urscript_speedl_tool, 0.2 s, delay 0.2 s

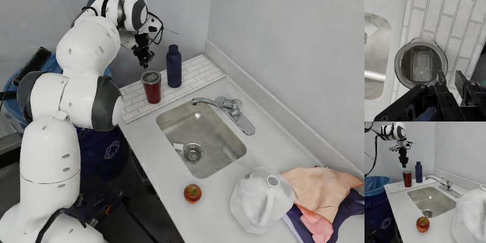R -166 678 833, 0 100 0, -72 0 70, 20. Camera 874, 0 79 61, 100 0 0

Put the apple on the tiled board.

speedl(in_tool([0.001, -0.002, -0.001, 0.00, 0.00, 0.00]), a=5)
rq_move(195)
